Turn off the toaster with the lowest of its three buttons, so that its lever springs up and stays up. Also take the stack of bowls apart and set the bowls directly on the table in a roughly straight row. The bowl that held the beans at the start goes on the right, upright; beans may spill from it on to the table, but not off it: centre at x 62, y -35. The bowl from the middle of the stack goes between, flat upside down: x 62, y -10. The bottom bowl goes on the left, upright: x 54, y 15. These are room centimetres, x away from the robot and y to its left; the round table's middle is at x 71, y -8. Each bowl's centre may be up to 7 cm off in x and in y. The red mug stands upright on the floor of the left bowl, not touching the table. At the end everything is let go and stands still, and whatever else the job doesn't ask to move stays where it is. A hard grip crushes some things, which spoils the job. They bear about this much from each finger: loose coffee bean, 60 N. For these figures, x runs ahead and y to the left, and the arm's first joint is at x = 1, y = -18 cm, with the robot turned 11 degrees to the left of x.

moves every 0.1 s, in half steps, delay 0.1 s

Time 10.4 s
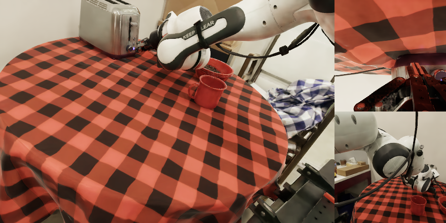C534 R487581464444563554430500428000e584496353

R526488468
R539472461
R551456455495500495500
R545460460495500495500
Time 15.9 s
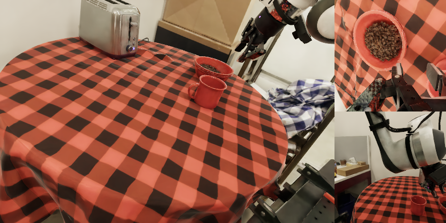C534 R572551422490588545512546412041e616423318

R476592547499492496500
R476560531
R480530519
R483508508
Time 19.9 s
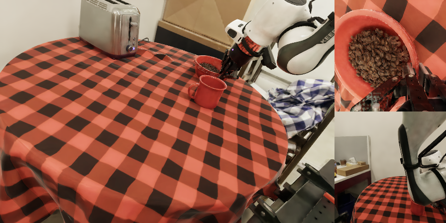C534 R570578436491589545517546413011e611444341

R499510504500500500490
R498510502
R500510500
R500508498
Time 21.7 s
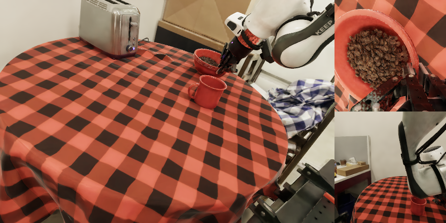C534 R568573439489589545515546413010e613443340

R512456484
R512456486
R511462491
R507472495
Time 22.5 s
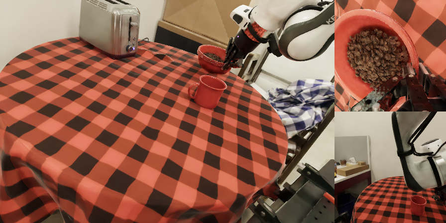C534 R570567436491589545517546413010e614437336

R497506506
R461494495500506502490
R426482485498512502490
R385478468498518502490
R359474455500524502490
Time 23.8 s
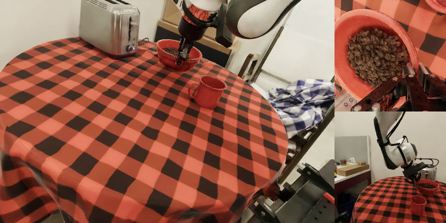C534 R523564413500590543495543410010e591434328

R376498431504530501490
R376502429504530501490
R376508427502530502490
R376514427502530502490
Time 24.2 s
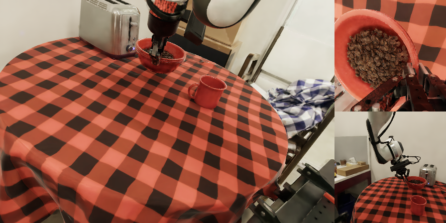C534 R505562399506590542484543411010e582434324

R378518425502530502490
R379522422504530501490
R383526418504530501490
R385528416504530501490
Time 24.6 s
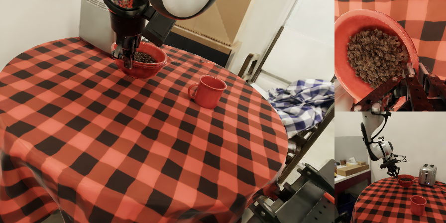C534 R488563383510591540473542413010e573438321

R388532411504530501490
R390534411504530501490
R396540408504530501490
R399546406504532499490
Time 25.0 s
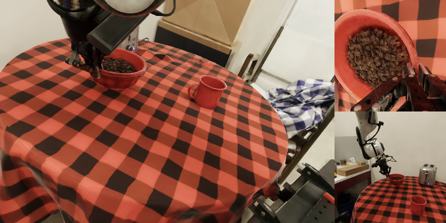C534 R472566366514591538462541417010e562443317

R413552420504528499490
R427556433504526499490
R449558460506522499490
R466556482506520499490
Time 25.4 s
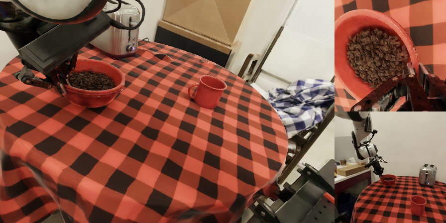C534 R460571350517592536454539420010e553451313

R480550504506516497490
R490542515508512497490
R494530519508510497490
R496522519510508497490
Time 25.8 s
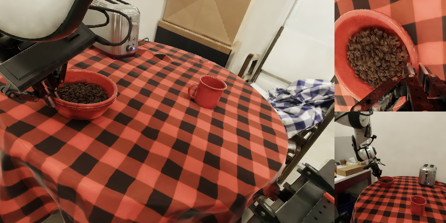C534 R457576347518592534450538422010e549456313

R498518516510508497490
R500518514510506497490
R500518514508506497524
R500518514508506497524
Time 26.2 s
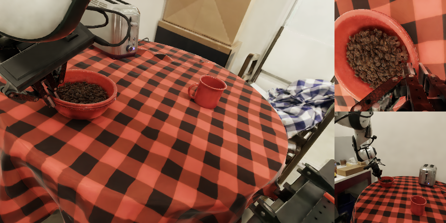C534 R457577348519592534450539423010e549457313

R500516514508506497524
R499516510506504499515
R499518504504502499506
R500514502
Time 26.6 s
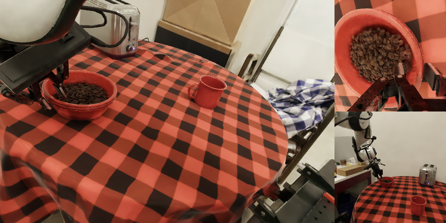C534 R457577349521591536448542426035e547459312

R500510502
hold
hold
hold
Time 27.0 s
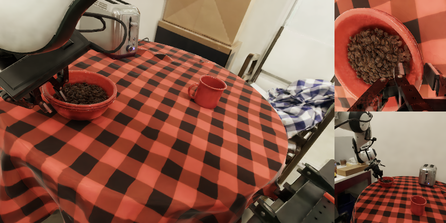C534 R457579350521590537448542426035e547460312

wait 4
R501496496487498508500
R501494496476498515500
R503492494466498520500
R511490493458496521500
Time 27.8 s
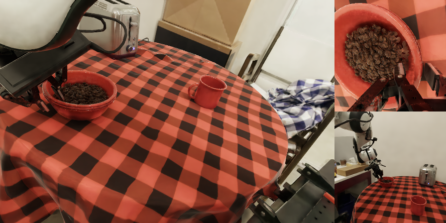C534 R455579350517593534446538425035e548460314

R515486488454496522500
R514482484454494522500
R513482478455494524500
R511482476455494524500
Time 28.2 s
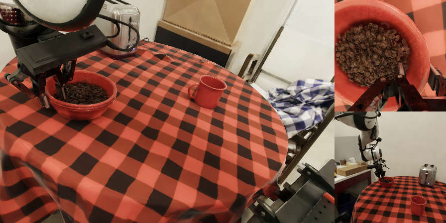C534 R455579351507599515443516419035e555458322

R511482476457494524500
R509482479457494526500
R505486479468496518500
R504490481479496513500
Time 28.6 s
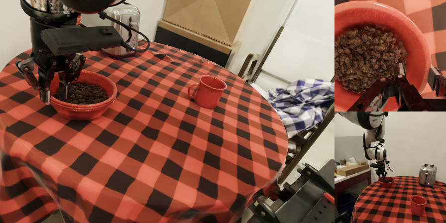C534 R455577350496600496443495418035e561457329

R500494482487496508500
R497496480491496507500
R498496482493496505500
R498496486493498505500
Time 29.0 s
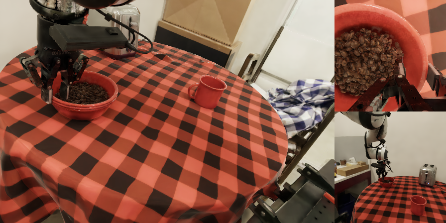C534 R456576349493599492444490418035e564457331

R501496492495498505500
R502496498
R504496499
R504496499
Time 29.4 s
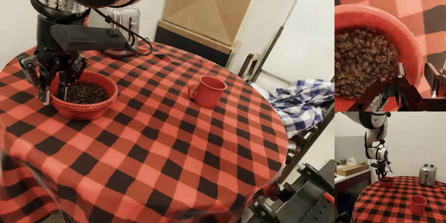C534 R455576348491599489445486418035e564457331

hold
hold
hold
hold
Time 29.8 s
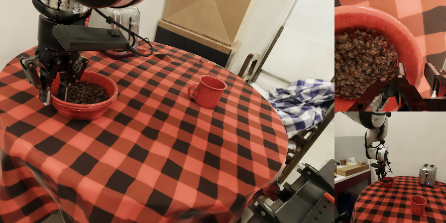C534 R456576348491599488445485418035e565457332

hold
hold
hold
hold
hold
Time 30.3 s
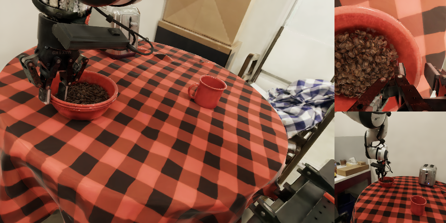C534 R456576347491599489445485418035e565456331

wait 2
R500496500499500496492
R500490498499500496492
R500490498501500496494
R500492498
R500494498501500496474
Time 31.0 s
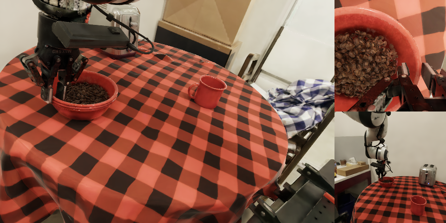C534 R456575347491599489445486418026e565456331

R502498498499500496474
R502500500499500496476
R502500500499500496486
R500500500499500496490
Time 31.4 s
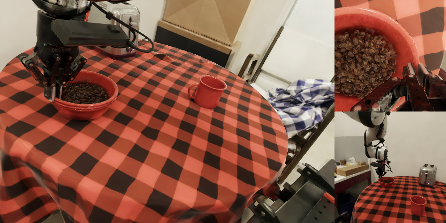C534 R456574347492599489445486418011e565455331

R500502500499500496490
R498502502500502498490
R498502502
R498504502
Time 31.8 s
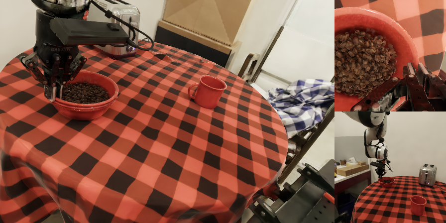C534 R456574347493599489445487417010e565455331

R498504502
R498504502
R498504502
R498504502
R498504502
hold
R498494502504500498490
R498484500507500495490
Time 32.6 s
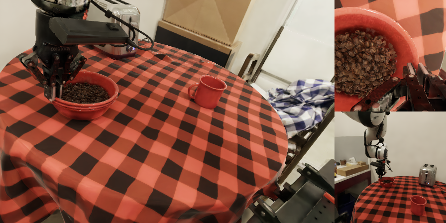C534 R456574347493599489445487418010e564455330

R498476500517500488490
R500470500528498482490
R500466500537498477490
R500462500543496476491
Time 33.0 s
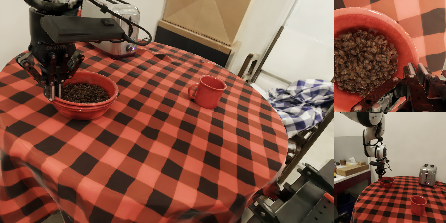C534 R456573347499600494443495418009e562455327

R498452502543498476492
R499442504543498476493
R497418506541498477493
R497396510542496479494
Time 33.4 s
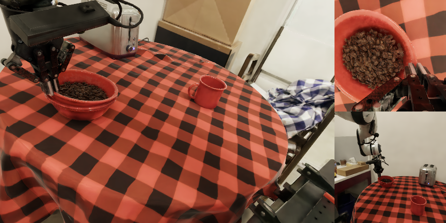C534 R456569346512598513445518419006e556452318

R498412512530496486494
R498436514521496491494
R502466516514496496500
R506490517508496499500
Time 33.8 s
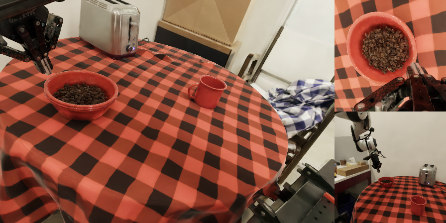C534 R455557345520595525447532422000e553450311

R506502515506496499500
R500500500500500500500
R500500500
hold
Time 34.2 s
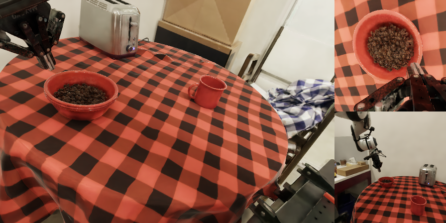C534 R456556347520594527447534422000e553449311

hold
R499500496487500510514
R501502496474500517514
R501520494461498527526
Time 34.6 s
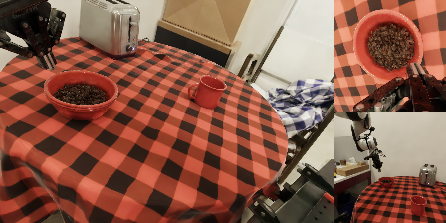C534 R455556348519595526446532422007e554449312

R507538493453496530517
R511550491452494532522
R508556485452492534515
R503540477465492527506
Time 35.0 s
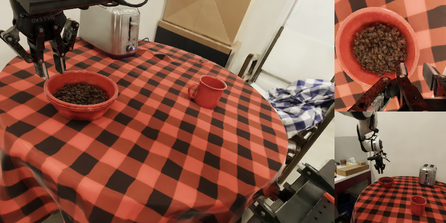C534 R456562349506600507442509419033e559449320

R497538476472494522500
R491534473478494517500
R486530471480494517500
R487526475482494514500
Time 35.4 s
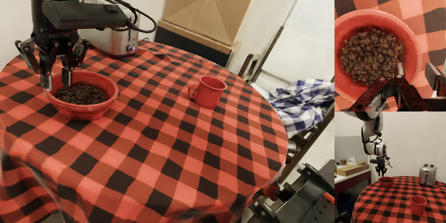C534 R457568349498600495442495418036e563451326

R490522481485494512500
R490518485489494509500
R490516485491496509500
R488514485493496509500
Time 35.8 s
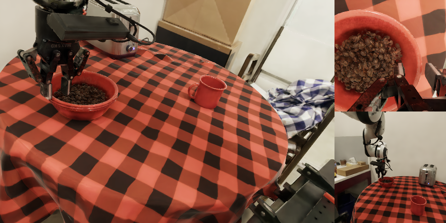C534 R457573348496600491443490418036e563453328

R488514487493496509500
R491510489495496507500
R493506491495496507500
R491502493495496507500
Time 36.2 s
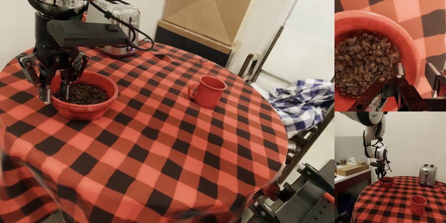C534 R457575347495599490443489419036e563454329

R491500495497496506500
R491498495497496506500
R491498495497496506500
R493498495497496506500
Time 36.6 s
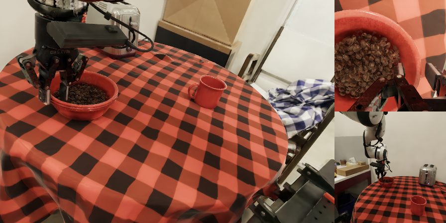C534 R456575347494599490443488418036e563455329

R497500494497498504500
R499500494
R501498494
R499498496
